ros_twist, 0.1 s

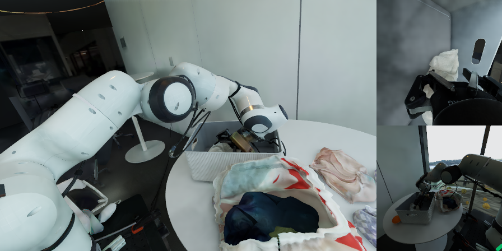R 613 274 52, -46 66 -60, -34 49 80, 87. Camera 188 -392 556, 36 85 -40, 87 -46 -20

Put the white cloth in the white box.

twist: {linear: {x: -0.021, y: 0.049, z: 0.140}, angular: {x: 0.22, y: 0.12, z: 0.05}}
gripper: {position: 0.088}
